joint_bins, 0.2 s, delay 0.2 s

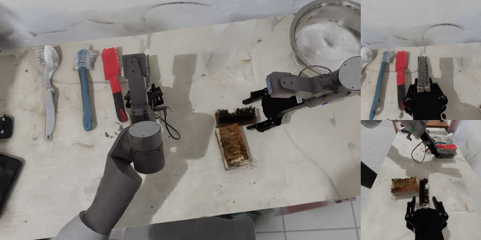R joints 68 58 -97 -78 43 -10 56, 413 -171 33, -2 75 -67, 100 4 1, 58. L joints -12 7 37 -101 -51 44 62, 500 81 31, 75 3 -67, 4 -100 0, 36. Camera 147 -5 850, 31 0 -95, -7 -100 -3

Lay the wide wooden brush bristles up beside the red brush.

127 127 128 128 128 128 126 192 128 128 128 129 128 127 127 0
